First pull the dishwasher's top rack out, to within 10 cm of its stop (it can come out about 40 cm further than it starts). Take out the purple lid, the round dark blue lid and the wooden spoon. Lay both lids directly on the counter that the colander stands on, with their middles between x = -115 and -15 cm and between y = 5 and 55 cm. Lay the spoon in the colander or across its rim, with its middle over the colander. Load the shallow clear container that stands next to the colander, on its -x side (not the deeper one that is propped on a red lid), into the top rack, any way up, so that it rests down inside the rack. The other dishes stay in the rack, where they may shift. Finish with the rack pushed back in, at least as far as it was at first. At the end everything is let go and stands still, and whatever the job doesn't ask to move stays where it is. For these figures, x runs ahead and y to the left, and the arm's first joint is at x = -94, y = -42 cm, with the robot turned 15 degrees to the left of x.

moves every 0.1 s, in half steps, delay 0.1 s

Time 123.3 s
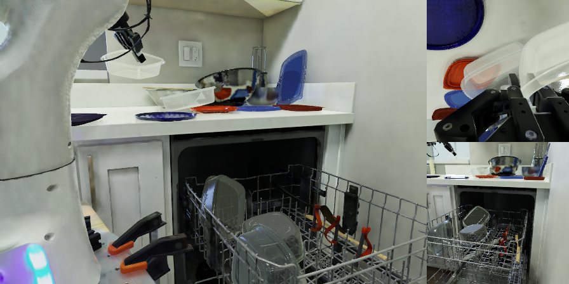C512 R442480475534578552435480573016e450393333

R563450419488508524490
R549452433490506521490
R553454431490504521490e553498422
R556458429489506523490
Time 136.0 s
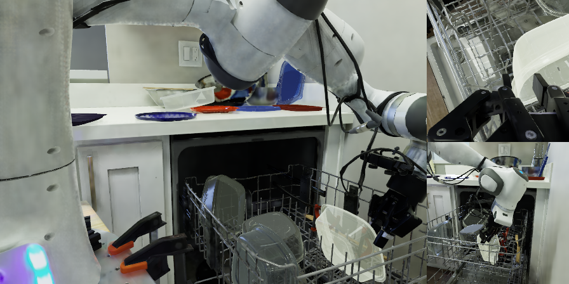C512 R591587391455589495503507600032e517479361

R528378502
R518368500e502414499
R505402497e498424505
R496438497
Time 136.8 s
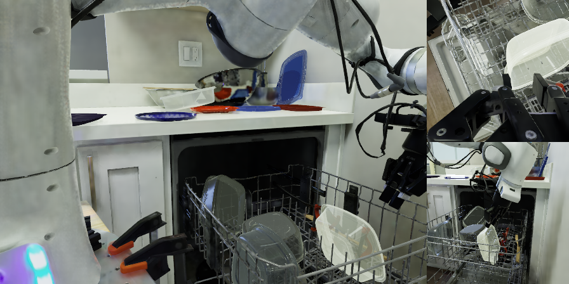C512 R596567392455589496503506600032e519471359

R491494496
R496494496
R500496496
hold
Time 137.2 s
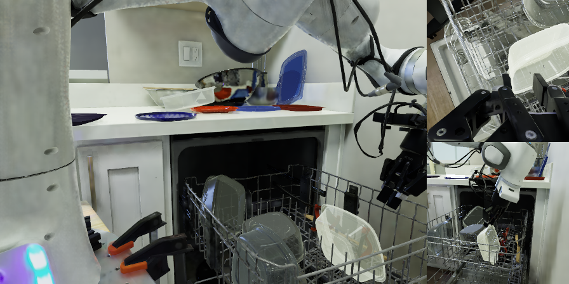C512 R595566391454589495503507600032e518469359

hold
R500506500
R501504502
hold
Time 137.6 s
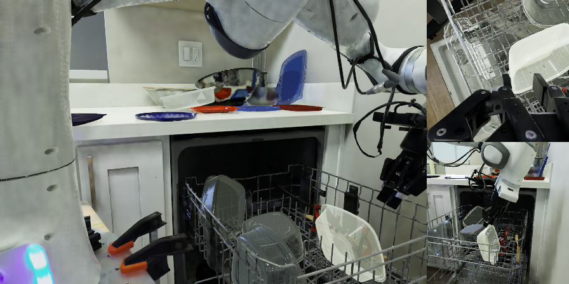C512 R594566391454589495504507600032e518468360

R504500498
R505500497
R505500497
R504500498
R505502479506496495500
R505502462511492490500
R501502435519486484500
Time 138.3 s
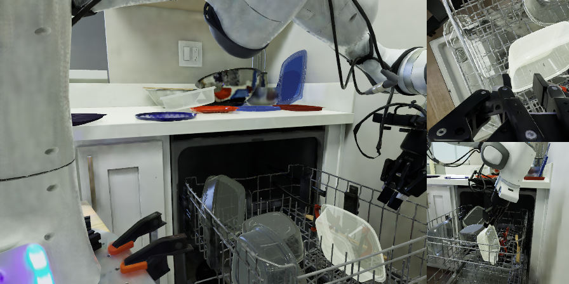C512 R596567390457590496501505600032e517465361

R490498418524484481500
R479492437522488487500
R472490436527488487500
R474492435532488484500
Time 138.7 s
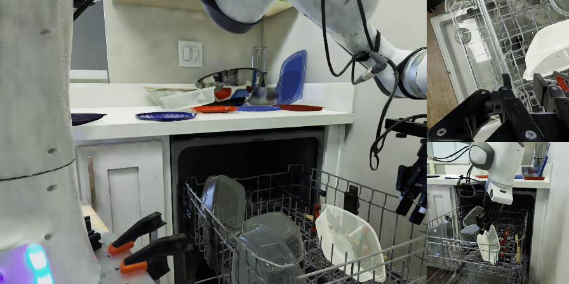C512 R598569378466594500491497600032e514455362

R478494446529490486500
R475510445531488482500
R476526447536486478500
R479524468529490483500
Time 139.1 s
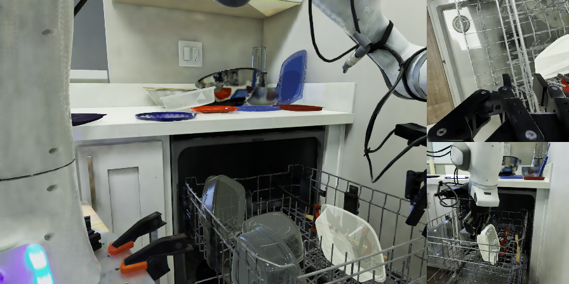C512 R597570368472596508483487598032e512447361

R475540481528492484500
R478554496529492481500
R484556504529492481500e513486469
R483566502529492481500e521496465
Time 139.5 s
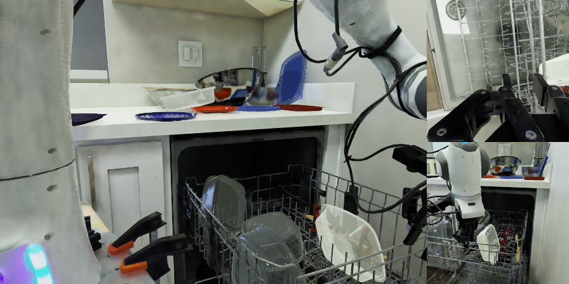C512 R592580363480596518472477593032e512443359

R485568501529492481500
R496542500524496486500
R497526513519500488500
R503516528515502490500
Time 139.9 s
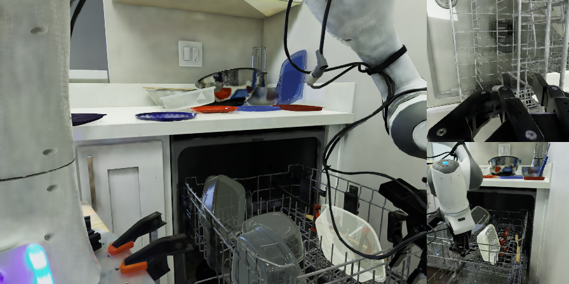C512 R587590363483595526465470589032e514444357

R500508549512504492500
R496502560508504494500
R490496574506506495500
R484492589506506495500
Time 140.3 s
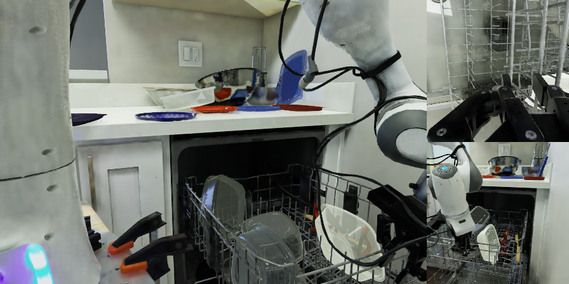C512 R585592368485595527462469587032e513444358

R482492589507508496500
R479492600505510497500
R476492604506512499500
R473492607506512499500
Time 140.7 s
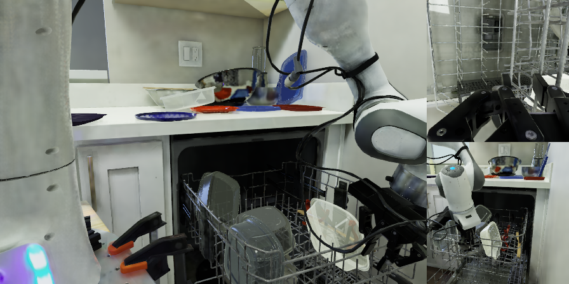C512 R581592380485595527461469587032e510443362

R482492585506512499500
R481492588506512499500
R480492589506512499500
R477492597506512499500e484496517
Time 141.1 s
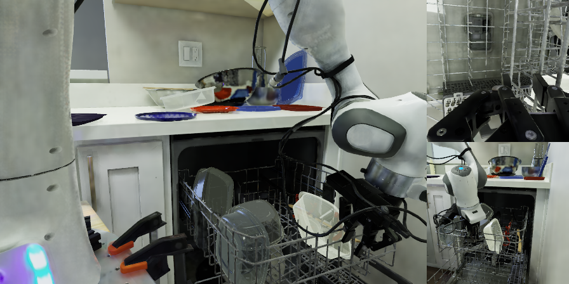C512 R577592390486595528460469586032e507443366

R483492582504512500500e487496511
R481492588504512500500
R480492589504512500500
R477492597503510501500
